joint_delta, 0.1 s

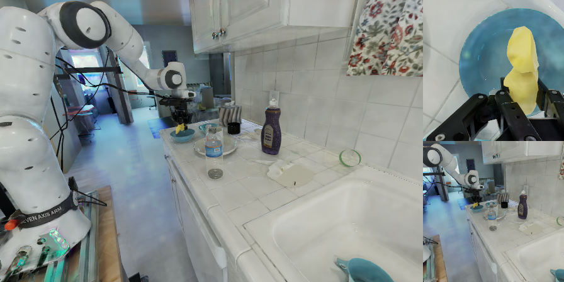R joints 19 24 11 -103 -5 126 4, 562 315 71, -1 0 -100, -49 87 0, 33. Camera 217 -602 376, 46 80 -38, 85 -52 -7

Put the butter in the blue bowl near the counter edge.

R500513498492495524501499
